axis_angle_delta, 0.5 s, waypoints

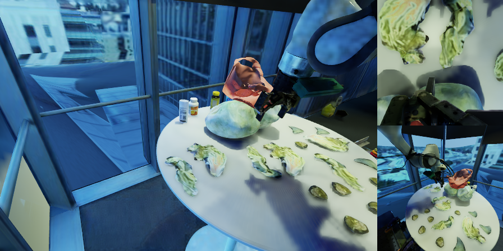R 630 26 180, 21 -4 -98, 20 98 0, 88. Camera 312 557 444, 73 -48 -48, -53 -85 5

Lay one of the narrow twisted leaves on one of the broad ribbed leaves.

position: -2.2 0.6 -14.8; rotation: 0.14 0.93 -0.35 6.4; gripper: 8.8
